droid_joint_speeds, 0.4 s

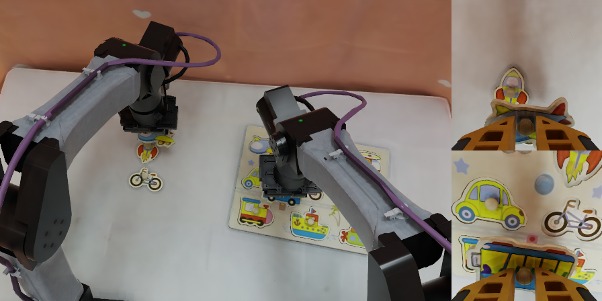R joints 25 94 61 -57 0 21, 251 -114 72, 0 0 -100, 7 -100 0, 11. L joints -16 109 81 -59 -4 -19, 350 139 79, 7 5 -100, 5 -100 -5, 11. Camera 24 -26 813, 37 3 -93, 8 -100 0

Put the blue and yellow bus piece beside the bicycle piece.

[0.41, 0.29, 0.33, -0.03, 0.00, 0.41, 1.00, 0.29, -0.12, -0.18, 0.13, 0.04, 0.31, 1.00]
